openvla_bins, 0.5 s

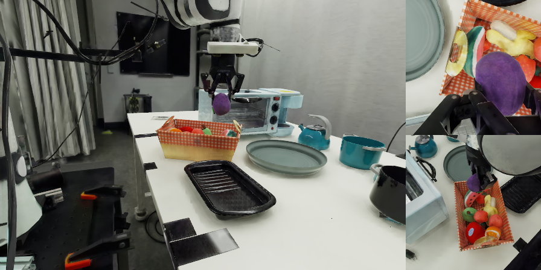R 59 -106 688, -2 95 31, -99 1 -11, 48. Camera 282, 3 -96 -29

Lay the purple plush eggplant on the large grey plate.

128 128 128 127 129 129 22
